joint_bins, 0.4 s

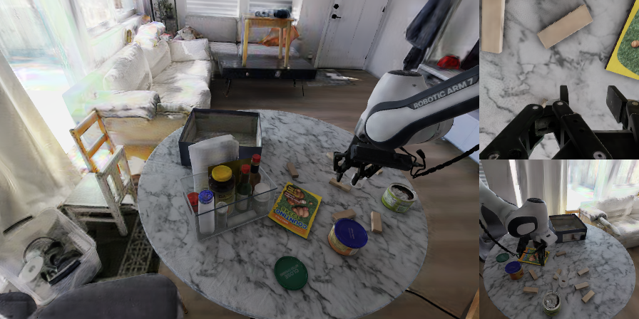R joints -22 20 5 -121 1 144 32, 559 -174 107, 3 1 -100, 77 63 3, 45. Camera 370 452 604, 59 -51 -63, -62 -78 6

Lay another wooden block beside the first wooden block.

138 190 132 221 120 96 109 132
